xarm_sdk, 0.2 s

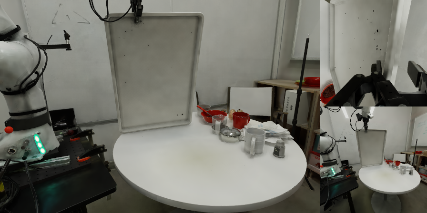R 461 20 607, 20 65 -73, 15 72 68, 45. Camera 63 -800 459, 50 82 -28, 84 -53 -5
arm.set_servo_cartesian([461.4, 20.1, 607.3, 137.2, 2.7, 166.1])
arm.set_gripper_position(436)

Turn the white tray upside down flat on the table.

arm.set_servo_cartesian([429.8, 17.0, 605.0, 145.4, 5.4, 161.8])
arm.set_gripper_position(429)
